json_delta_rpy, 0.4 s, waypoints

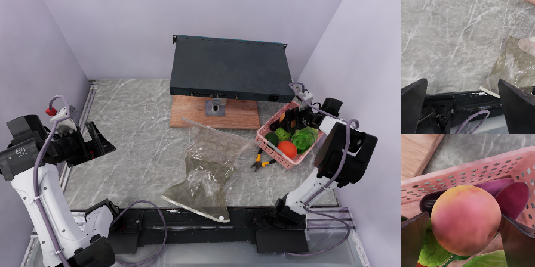R 415 -420 81, 72 38 -58, 45 -89 -2, 87. L 175 304 260, 64 -27 -72, 11 -90 43, 88. Camera -122 9 855, 52 -3 -86, -2 -100 2

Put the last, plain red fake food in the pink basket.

{"right": {"position": {"x": -99.0, "y": -16.6, "z": 107.1}, "rotation": {"roll": 1.8, "pitch": -6.2, "yaw": -18.2}, "grip": 1.00}, "left": {"position": {"x": 0.1, "y": 0.0, "z": -0.1}, "grip": 1.00}}
